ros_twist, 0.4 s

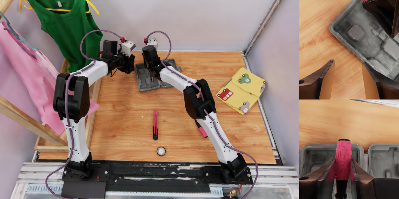R 599 44 77, 88 17 -44, 18 -98 -2, 22. L 536 144 104, 64 -49 -59, -60 -80 2, 41. Camera -118 11 854, 51 3 -86, 2 -100 -2

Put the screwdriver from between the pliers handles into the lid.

right_twist: {linear: {x: 0.001, y: -0.001, z: 0.006}, angular: {x: 0.01, y: -0.01, z: 0.00}}
right_gripper: {position: 0.037}
left_twist: {linear: {x: 0.000, y: 0.000, z: 0.000}, angular: {x: 0.00, y: 0.00, z: 0.00}}
left_gripper: {position: 0.041}
